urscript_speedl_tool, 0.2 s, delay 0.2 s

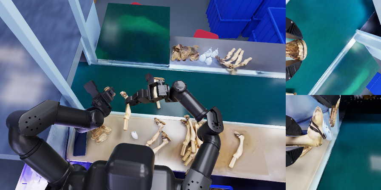R -73 974 467, -79 61 -5, 60 80 4, 21. L -192 935 523, -2 66 75, 84 -39 37, 43. Camera 1158, 1 88 47, 100 -2 0

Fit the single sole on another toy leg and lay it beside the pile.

speedl(in_tool([-0.002, 0.004, -0.003, 0.00, 0.00, 0.01]), a=5) # right
rq_move(255) # right
speedl(in_tool([0.023, 0.106, 0.046, -0.25, 0.04, 0.22]), a=5) # left
rq_move(255) # left
